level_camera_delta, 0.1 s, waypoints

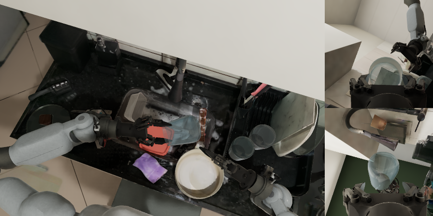R 139 864 197, -83 -27 49, -9 93 35, 89. L 24 833 246, 99 -10 -11, 4 89 -45, 77. Camera 1164, 0 93 37, 100 0 0

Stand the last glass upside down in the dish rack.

R492496503498496504501 L512496498504503495473
